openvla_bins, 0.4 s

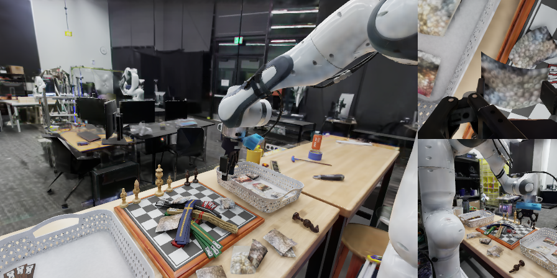R 75 145 792, -8 97 24, -45 18 -87, 62. Camera 443, 6 -97 -24

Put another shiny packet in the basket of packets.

209 150 146 124 187 142 69
